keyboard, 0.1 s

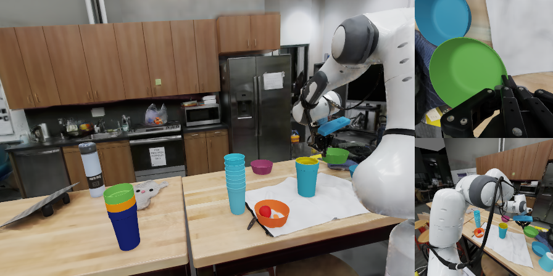R 523 371 959, 27 96 6, -93 27 -25, 3. Camera 491, -2 24 97, 100 9 0

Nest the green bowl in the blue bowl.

> d7 s4 x3
